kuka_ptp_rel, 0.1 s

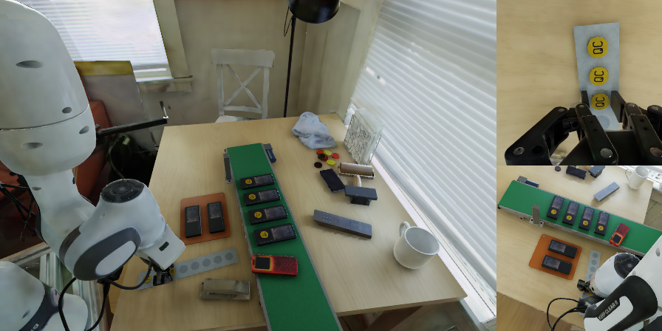R joints 14 15 -19 -175 -26 191 44, 259 13 14, 0 0 -100, 36 93 0, 33. Camera 303 -359 679, 38 63 -68, 85 -53 -2

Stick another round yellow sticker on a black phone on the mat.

PTP_REL {A1 0.01, A2 0.01, A3 0.04, A4 0.03, A5 0.01, A6 -0.02, A7 0.05}
GRIP(33.8)
